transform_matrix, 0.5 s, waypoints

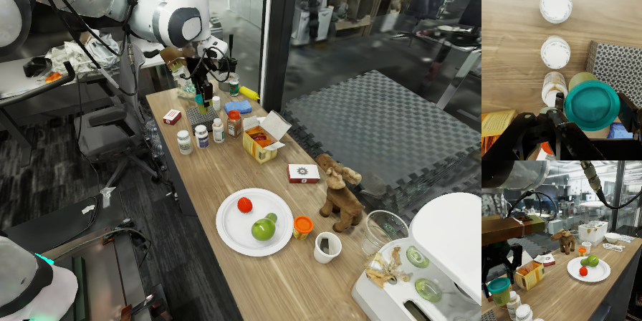R 559 359 173, 0 4 -100, -3 100 4, 51. Camera 342 -364 644, 31 62 -72, 89 -45 0
matrix: -1.000 -0.026 -0.004 0.559 -0.026 0.999 0.043 0.359 0.003 0.043 -0.999 0.173; gripper: 0.051

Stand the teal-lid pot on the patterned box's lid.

matrix: -1.000 0.005 0.000 0.573 0.005 1.000 -0.002 0.427 0.000 -0.002 -1.000 0.146; gripper: 0.011
